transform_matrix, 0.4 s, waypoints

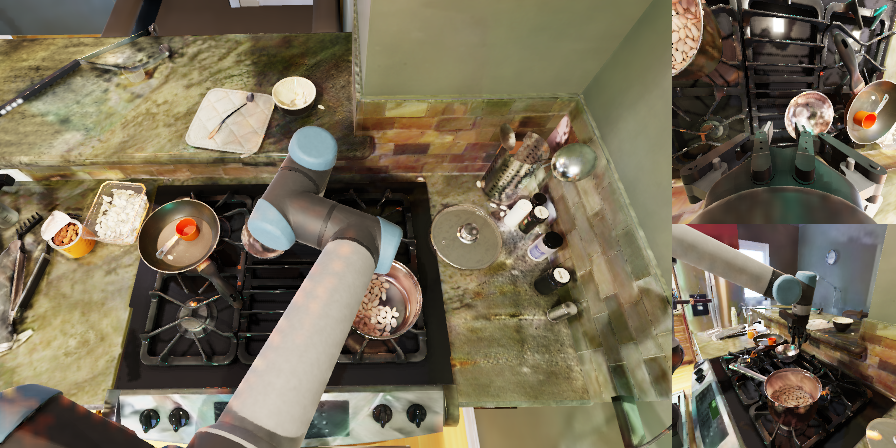R 558 -43 182, 3 20 -98, -1 98 20, 36. Camera 182 -134 915, 46 0 -89, -1 -100 0
matrix: -0.999 -0.006 0.033 0.558 0.001 0.979 0.202 -0.043 -0.034 0.202 -0.979 0.182; gripper: 0.036

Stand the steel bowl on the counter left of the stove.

matrix: -1.000 -0.004 0.026 0.567 0.002 0.972 0.236 -0.021 -0.027 0.236 -0.971 0.098
